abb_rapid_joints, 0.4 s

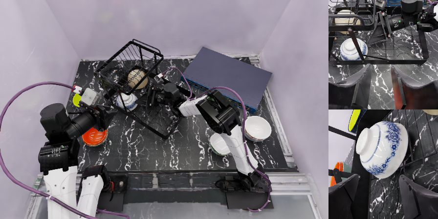R joints 40 137 80 46 -27 50, 393 164 67, 37 91 -18, 49 -36 -80, 63. L joints 10 33 49 -38 43 15, 209 232 285, 79 -54 -27, -56 -83 0, 31. Camera -126 25 850, 51 2 -86, 0 -100 -2
T_ROB_R: MoveAbsJ [40.4,137.3,80.4,45.5,-26.9,49.6], vmax, fine, tool0;
T_ROB_R: g_MoveTo 62.7;
T_ROB_L: MoveAbsJ [10.4,32.7,49.3,-38.2,43.2,14.8], vmax, fine, tool0;
T_ROB_L: g_MoveTo 30.5;

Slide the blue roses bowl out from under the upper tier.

T_ROB_R: MoveAbsJ [37.3,135.8,80.5,45.4,-29.1,49.1], vmax, fine, tool0;
T_ROB_L: g_MoveTo 30.4;
